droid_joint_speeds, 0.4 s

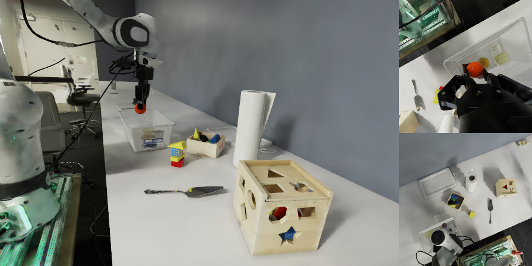R joints 28 -16 2 -136 6 116 54, 370 237 181, -10 5 -99, 44 90 0, 45. Camera 210 -636 350, 43 85 -31, 90 -44 5

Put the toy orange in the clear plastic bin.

[0.03, 0.04, 0.04, -0.01, 0.01, 0.04, 0.01, 0.95]
